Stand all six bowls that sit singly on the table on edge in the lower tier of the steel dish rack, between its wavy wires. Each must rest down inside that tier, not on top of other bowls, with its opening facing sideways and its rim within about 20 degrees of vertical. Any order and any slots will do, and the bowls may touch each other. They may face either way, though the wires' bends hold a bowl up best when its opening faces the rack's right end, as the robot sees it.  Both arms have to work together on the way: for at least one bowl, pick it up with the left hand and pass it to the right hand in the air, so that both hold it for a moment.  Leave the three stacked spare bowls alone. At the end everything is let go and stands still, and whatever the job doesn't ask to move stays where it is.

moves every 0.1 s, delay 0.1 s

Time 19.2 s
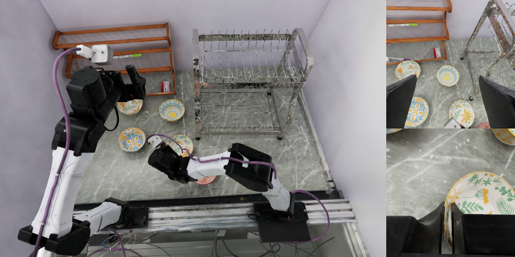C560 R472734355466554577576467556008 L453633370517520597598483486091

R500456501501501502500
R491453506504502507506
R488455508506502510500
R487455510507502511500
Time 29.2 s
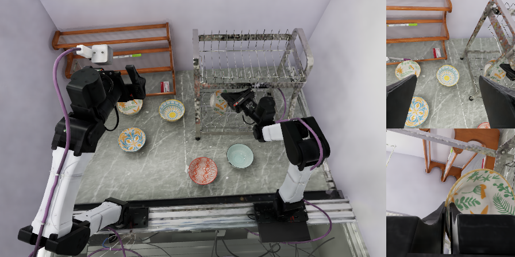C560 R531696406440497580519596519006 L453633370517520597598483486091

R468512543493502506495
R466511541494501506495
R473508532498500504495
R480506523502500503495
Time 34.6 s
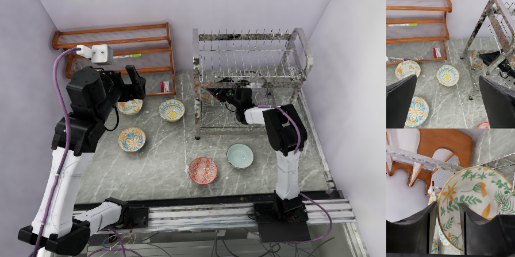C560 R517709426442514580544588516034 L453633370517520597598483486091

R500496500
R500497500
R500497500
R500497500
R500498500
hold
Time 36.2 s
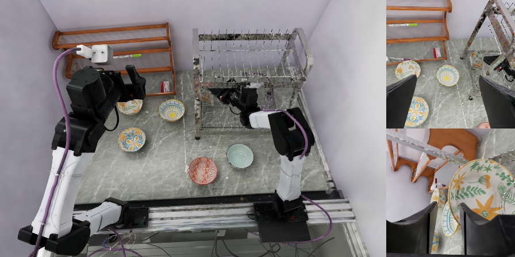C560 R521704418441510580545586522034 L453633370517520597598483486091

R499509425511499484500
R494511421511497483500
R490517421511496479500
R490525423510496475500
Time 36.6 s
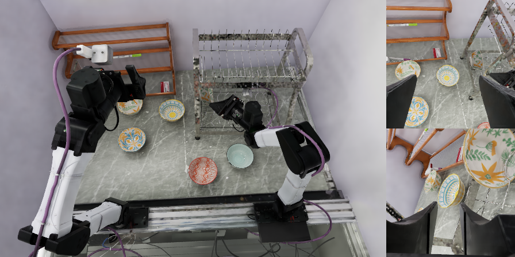C560 R521705395440510579555577532034 L453633370517520597598483486091

R482531431508494470500
R477536439507493466500
R467534452507492460500
R462537459507492455500
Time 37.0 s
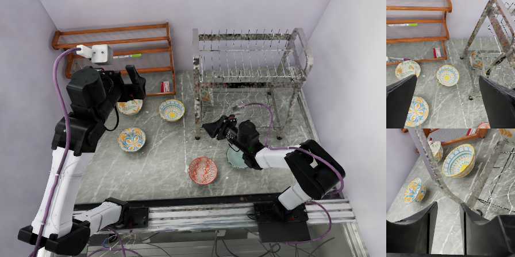C560 R512707372434513574566557549034 L453633370517520597598483486091

R456534475508492453500
R453524492511492453500
R452527514511492453500
R453539526509492450500
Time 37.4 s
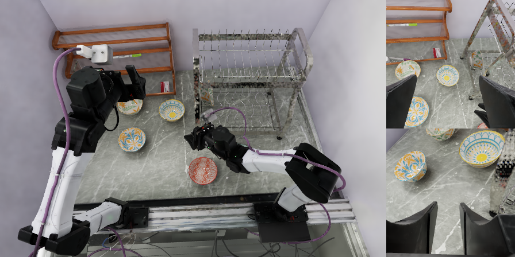C560 R492706363431525568573525564034 L453633370517520597598483486091

R455550536507488450500
R456554540507484451500
R469554544506482456500
R480553548505481461500
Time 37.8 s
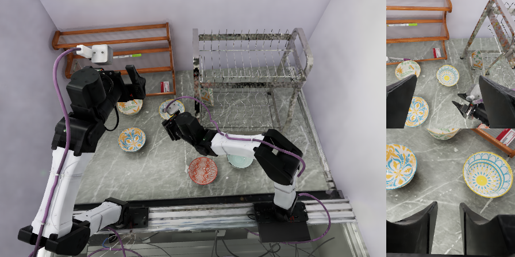C560 R472710376436540566568489573034 L453633370517520597598483486091

R495547541503484470500
R505541539501489478500
R510531523499496487500
R506522512498500494500
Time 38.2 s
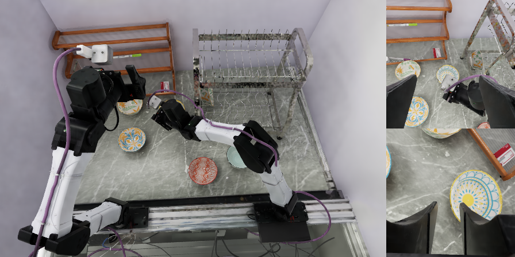C560 R467717391439549562554468578034 L453633370517520597598483486091

R503519501497501496500
R502518500496501497500
R501518498496500497500
R501518498496500497500
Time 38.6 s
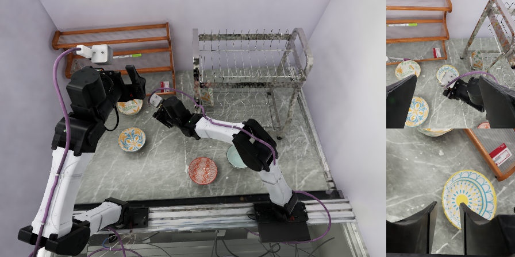C560 R467718393439549563553466578034 L453633370517520597598483486091

R501519498496500496500
R501520497496500496500
R502519497496500496500
R503516497496500497500
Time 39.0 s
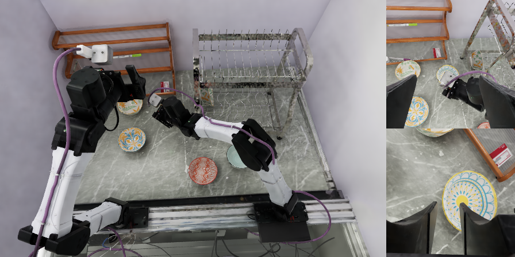C560 R467719394440550563553467578034 L453633370517520597598483486091

R503510498497500498500
R501503499
hold
hold
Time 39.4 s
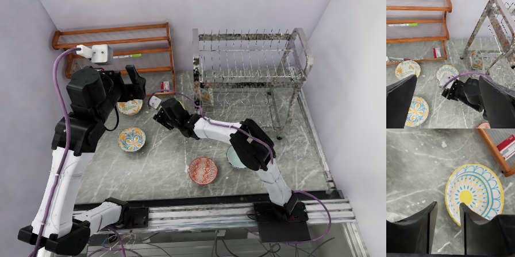C560 R468723393442553561552467579034 L453633370517520597598483486091

R499498500
R499498500
R499498500
R499498500
R500498501
R500498501
R500498501
R499498500
hold
hold
R500498501
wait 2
R493504507502499502500
R487511513503498503500
R484521518503498502500
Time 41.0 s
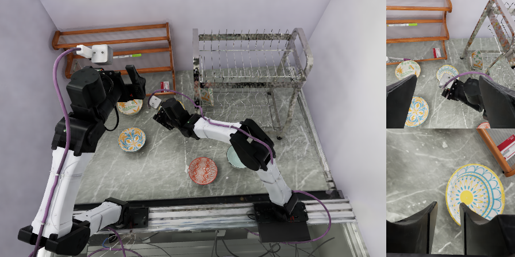C560 R467722393441553561552468579034 L453633370517520597598483486091

R486531521
R492534520
R496529520
R502518515501501499495
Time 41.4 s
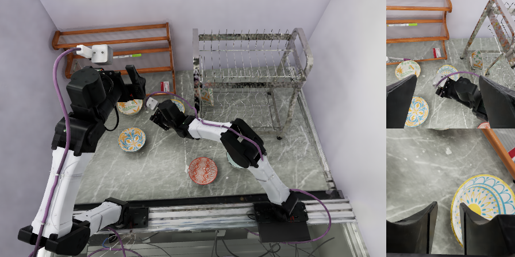C560 R462732397440552560552468580034 L453633370517520597598483486091

R505509511501502499495
R504503506501501499492
R503501505501501499492
R503501505501500499492
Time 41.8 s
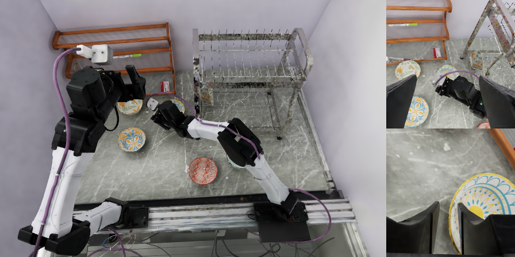C560 R462735399440553560552469579026 L453633370517520597598483486091

R503502504501500499492
R504504504501500498492
R504504503501500498492
R503504502500500498493
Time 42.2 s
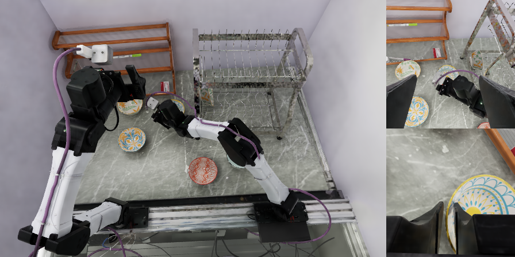C560 R462734400440552561553469579015 L453633370517520597598483486091

R503505501500500498494
R502505501500500499495
R502505500500500499495
R501505499499500499495
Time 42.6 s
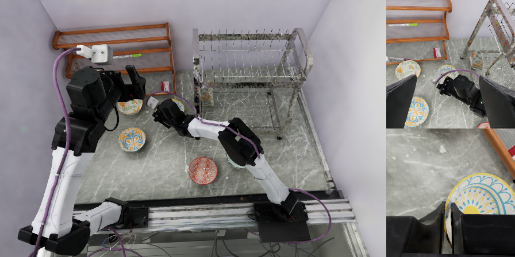C560 R463734401440552561552467579008 L453633370517520597598483486091

R501506499499500499495
R501506498499500499495
R502507498498500499506
R502507498
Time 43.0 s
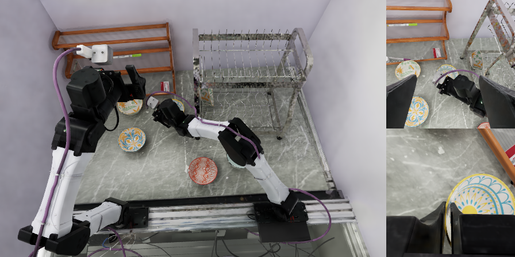C560 R463733401441551562552466578007 L453633370517520597598483486091

R501507498
R502507498
R502507498
R502506498
R501506497
R501506498
R502506498
R502506498
R504498495497500498500
R507489493495500496500
R507477493495500496500
R507464493496500496500
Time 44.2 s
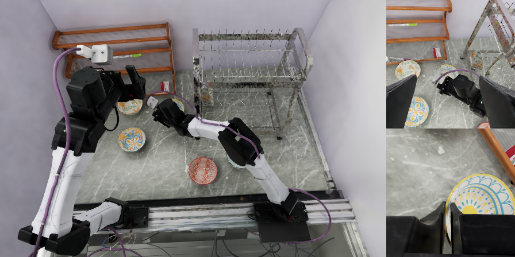C560 R463733401441553561552466579007 L453633370517520597598483486091

R504462496499500499500
R500459500502501503500
R499459501504501504500
R499459502504501505500
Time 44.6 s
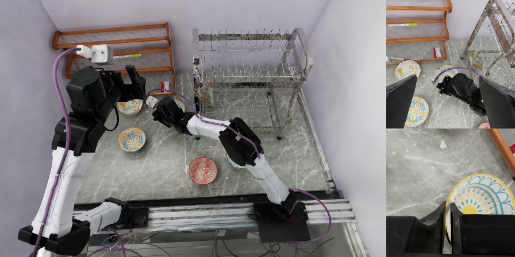C560 R464733400443557559551468580007 L453633370517520597598483486091

R499459502504501505500
R499459502504501505500
R499459502504501505500
R499459502504501505500
R498460502504500505500
R497461504505500505500
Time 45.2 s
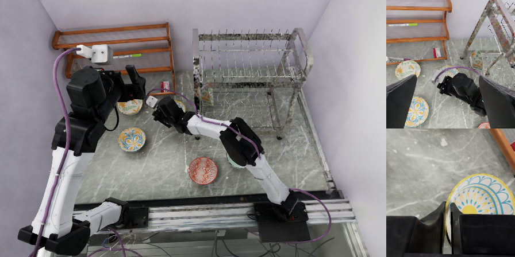C560 R464733399444559558551469581007 L453633370517520597598483486091

R495463507507500505500
R493466509508500506500
R494474509507500505500
R494483508506500504500
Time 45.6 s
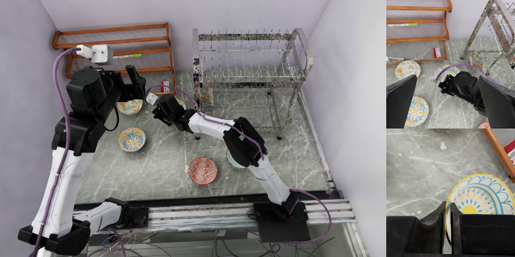C560 R465727399443558558551470580007 L453633370517520597598483486091

R495491507505500502500
R497495506504500501500
R498497504
R499498503
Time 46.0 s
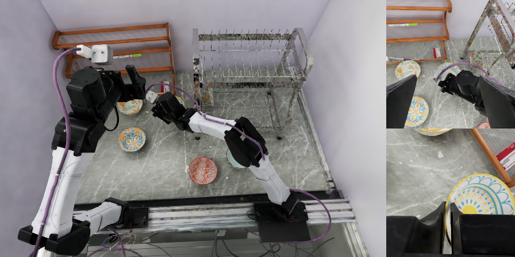C560 R463724400441554560552469580007 L453633370517520597598483486091

R499500502
hold
R500502500
R500504500
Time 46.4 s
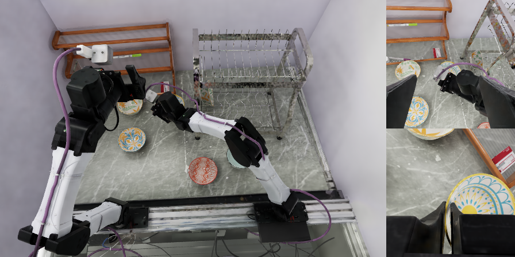C560 R463722401441553561552467579007 L453633370517520597598483486091

R500505499
R500505499
R500505499
R500505499
R500505499
R501499490497509501490
R501494481496518502493
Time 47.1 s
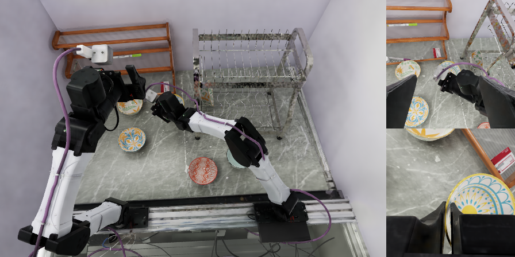C560 R463722401441552561553467578007 L453633370517520597598483486091

R499477462496526508493
R495459443496529513494
R498439430497528520494
R506426428498527525494
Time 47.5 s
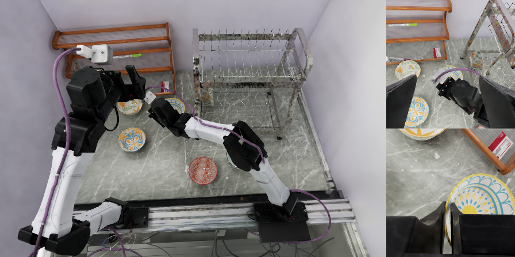C560 R462718392452551571569472567007 L453633370517520597598483486091

R525425438498526528494
R538432447497525530494
R550448457495522529494
R552459462494519528494
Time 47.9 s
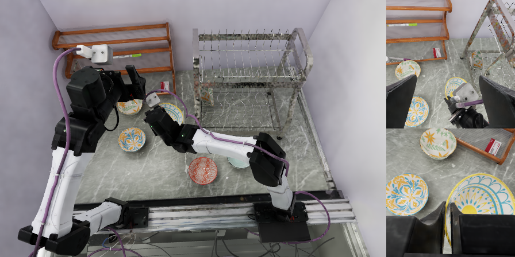C560 R464691372453537580585494553007 L453633370517520597598483486091

R555468466492515531494
R556474465490512534494
R557485471487510541494
R555493478485509546494
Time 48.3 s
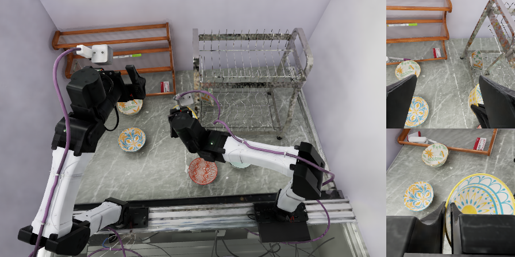C560 R482678362455528585589523540007 L453633370517520597598483486091

R551505492483509550494
R548514505482509552494
R544520514483508554494
R540521517484506555494
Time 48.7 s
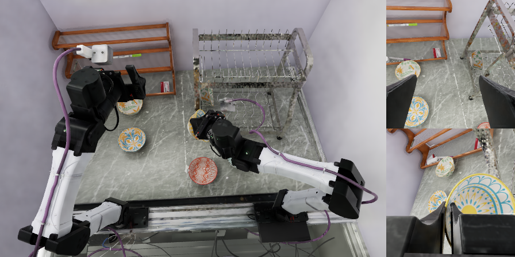C560 R502676361456519588573564524007 L453633370517520597598483486091

R540518519486503556494
R541512521489501556494
R539507527494495548494
R536504532498491540494
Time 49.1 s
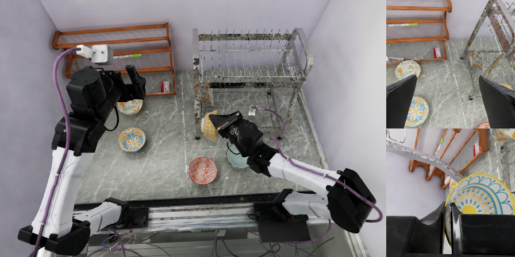C560 R520685371461512591539592505007 L453633370517520597598483486091

R526507540504485521494
R518516544506482505494
R510523544508479493494
R506518546510478488494
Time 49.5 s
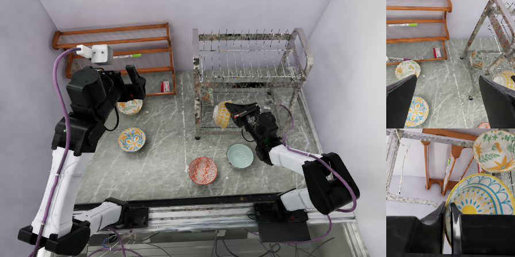C560 R535691389460506591522598503007 L453633370517520597598483486091

R504509538512481489494
R504509529510485490494
R501511513505491494494
R499512504499495498494
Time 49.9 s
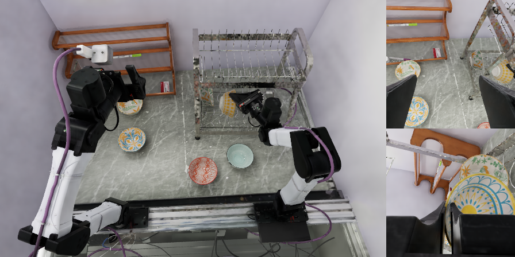C560 R541695404452504587531594513007 L453633370517520597598483486091

R497511498497497500494
R496509497497497501494
R496509497497497501494
R496509497497497501494
R496509497497497501494
R496509497497497501494
R496509497497497501494
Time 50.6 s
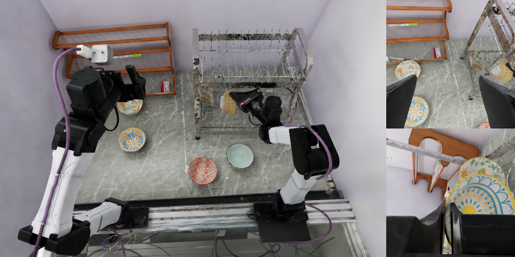C560 R541696405451504587533593515007 L453633370517520597598483486091

R497508498497498501494
R498506498
R499503498
hold
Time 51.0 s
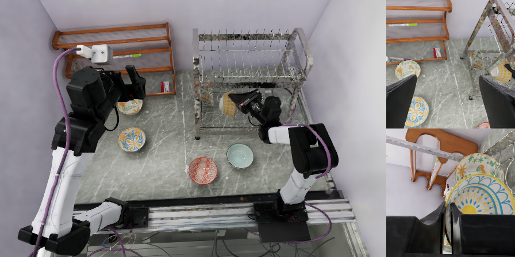C560 R540698405449505586533593514007 L453633370517520597598483486091

hold
hold
hold
hold
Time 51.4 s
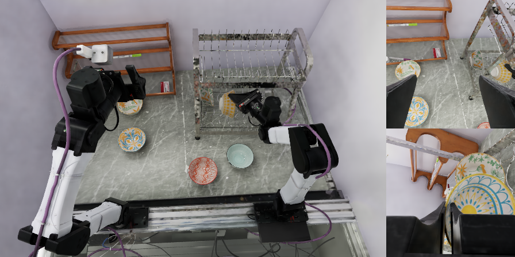C560 R540698405449505586532594513007 L453633370517520597598483486091

hold
hold
hold
hold
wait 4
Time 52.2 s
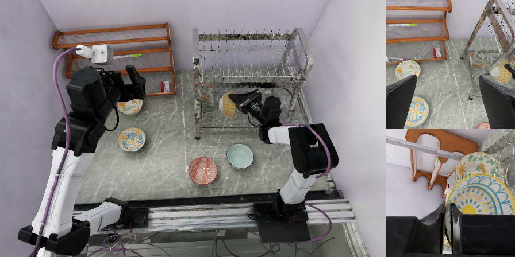C560 R540698404449506586532594513007 L453633370517520597598483486091

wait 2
R497498515500501503494
R495496530500502507494
R490500546499502508494
R488500557499503508494
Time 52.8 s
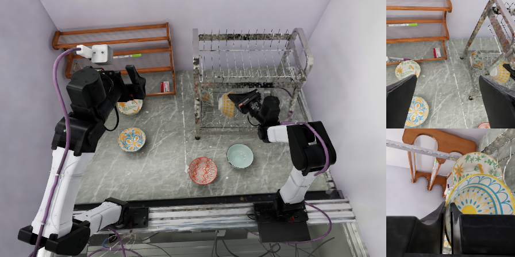C560 R539700408449507586530595510007 L453633370517520597598483486091

R486497554501502507494
R484496549502501506494
R487498533505499501494
R490501520508497496494
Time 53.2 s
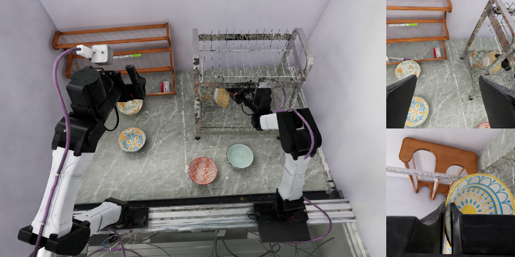C560 R536703423450505586524597509007 L453633370517520597598483486091

R496510510505498492494
R498517507502498489494
R501521507500500484494
R503525507498501480494
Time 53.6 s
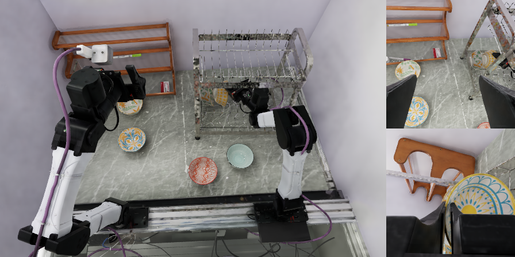C560 R535705426450504586528595512007 L453633370517520597598483486091

R502526506497502479494
R500526505495502478494
R497519502495500485494
R493509499496498493494
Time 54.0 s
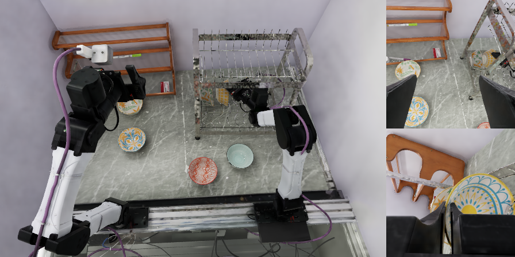C560 R536707428451509587542589515007 L453633370517520597598483486091

R495509499495498496494
R496509499495499496494
R496509499495499496494
R496509499495499496494
R496509499495499496494
R496509499495499496494
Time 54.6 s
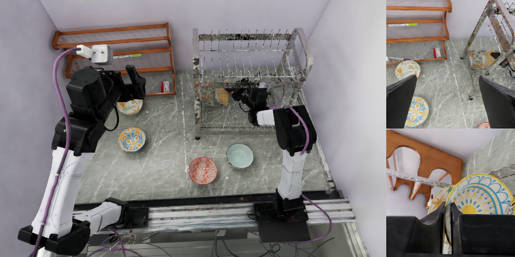C560 R535707428451509587543589515007 L453633370517520597598483486091

R496509499495499497494
R497509499496499497494
R498509498496499498494
R499508498497500499494
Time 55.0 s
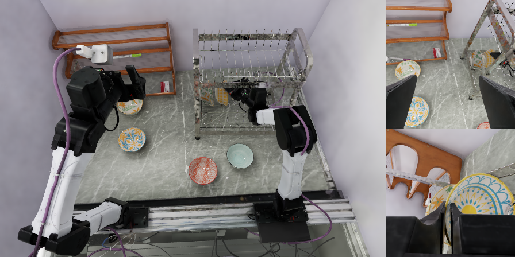C560 R535708428451511586545588514007 L453633370517520597598483486091

R499508498497500500494
R500508498497500500494
R500508498497500500494
R500508498497500500494
R500508498
R500507498
R500507499
R500507498
R500505499499500500528
R500502499500500500527
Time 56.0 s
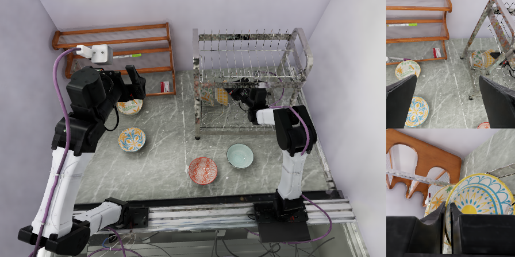C560 R534708428451512586546588514008 L453633370517520597598483486091

R501501500500500500524
R502493502505500501500
R503489503507501501500
R503486504508501502500
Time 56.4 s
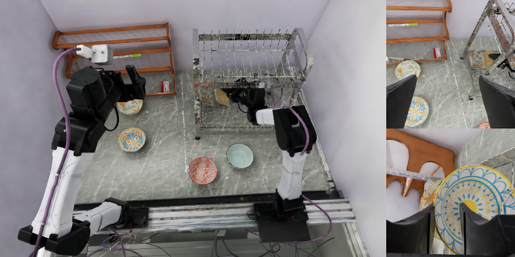C560 R534712427450518585547588509033 L453633370517520597598483486091

R503486504508501502500
R503486504508501502500
R503486504508501502500
R503486504508501502500
R502487504507500501500
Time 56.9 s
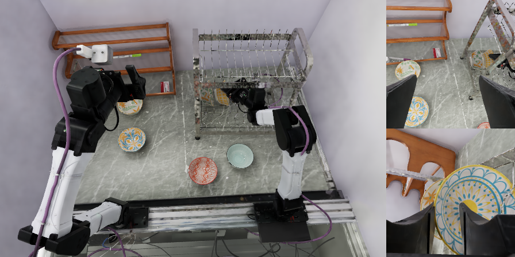C560 R534711427450517585547588510033 L453633370517520597598483486091

R502489504506500501500
R501493503504500501500
R500496502
hold
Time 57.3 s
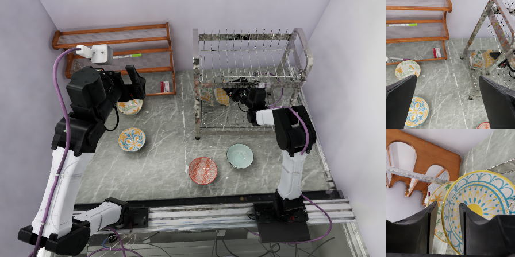C560 R534709427450512586546588514033 L453633370517520597598483486091

hold
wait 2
R506494489501498499500
R512488479503496499500
R518488465506493496500
